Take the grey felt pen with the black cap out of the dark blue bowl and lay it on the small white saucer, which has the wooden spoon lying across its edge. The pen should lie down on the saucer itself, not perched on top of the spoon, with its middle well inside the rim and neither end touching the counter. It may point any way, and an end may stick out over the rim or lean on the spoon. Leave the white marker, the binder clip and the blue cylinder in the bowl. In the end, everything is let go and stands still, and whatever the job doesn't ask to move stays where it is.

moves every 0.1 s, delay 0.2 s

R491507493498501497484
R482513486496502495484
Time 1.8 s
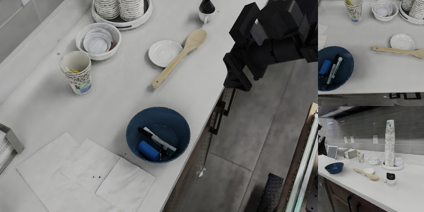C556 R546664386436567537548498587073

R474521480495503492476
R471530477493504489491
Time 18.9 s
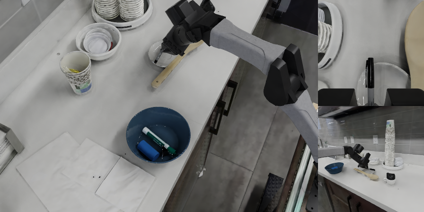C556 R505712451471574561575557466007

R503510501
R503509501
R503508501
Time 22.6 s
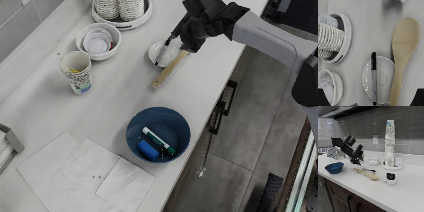C556 R515694442470571563574559468042

R501485496
R501485496
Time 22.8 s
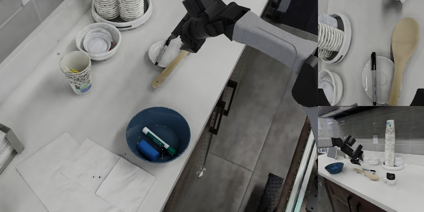C556 R515694442470571563574559468042

R501489497
R501495499
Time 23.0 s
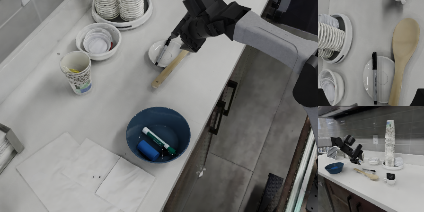C556 R515692441469571564573560469042

hold
R500506500
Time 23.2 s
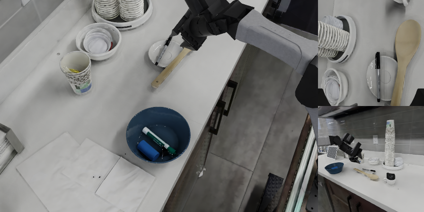C556 R515689441468569565572562469042

R500506500
R500506500
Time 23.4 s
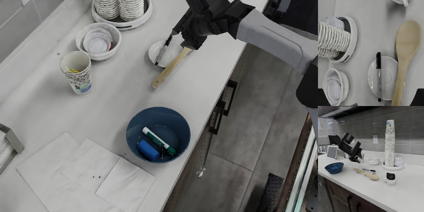C556 R515689441468569565572562470042

R500505500
R500504500
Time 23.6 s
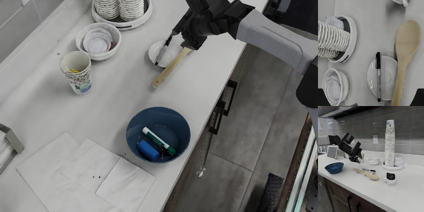C556 R515689441468569565572562469042

R500504501
R499503501
R499503501
R499503501
R499503501
R499503501
R499503501
R499502501
R499502501
hold
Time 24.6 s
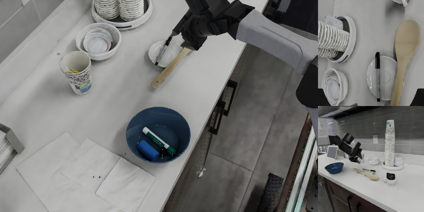C556 R515690441469569565572562469042

hold
R500496500
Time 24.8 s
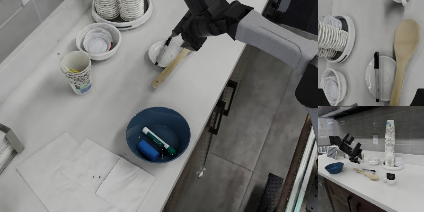C556 R515691441469570564573561469042

R500496500
R500498500
